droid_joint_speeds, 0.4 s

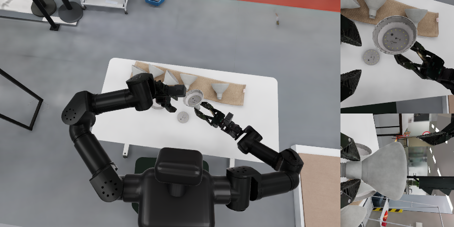R joints -30 -68 72 -103 -53 -32 10, 447 -127 190, 60 80 -8, 80 -60 0, 33. L joints -97 38 -78 -119 53 69 -44, 410 -1 304, 4 -43 -90, -99 9 -9, 45. Camera 13 33 1354, 31 -1 -95, 2 -100 1

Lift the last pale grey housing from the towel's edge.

[-0.53, -0.05, -0.16, -0.24, -0.49, 1.45, -0.37, 1.00, 0.88, 0.95, 0.34, -0.42, 0.10, -0.46, 0.86, 0.58]
